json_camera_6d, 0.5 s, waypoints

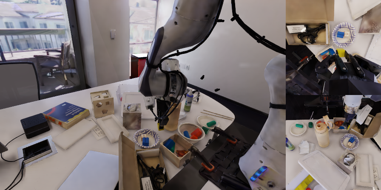R 90 155 767, -7 89 45, -13 -46 88, 29. Camera 641, 4 -88 -46
{"arm": {"position": [0.090, 0.155, 0.767], "rotation": [-0.989, -0.004, -0.151, -0.132, -0.457, 0.880], "gripper": 0.029}}

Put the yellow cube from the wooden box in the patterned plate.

{"arm": {"position": [0.061, 0.183, 0.816], "rotation": [-0.949, 0.056, -0.309, -0.300, -0.455, 0.838], "gripper": 0.000}}
